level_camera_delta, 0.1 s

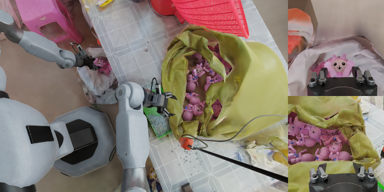R 147 888 106, 67 73 -7, -16 4 -99, 71. L -319 1280 457, 42 88 21, 48 -2 -88, 59. Camera 1054, 0 98 18, 100 0 0

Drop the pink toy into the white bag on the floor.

R523505506500511501499 L501533512500498503459
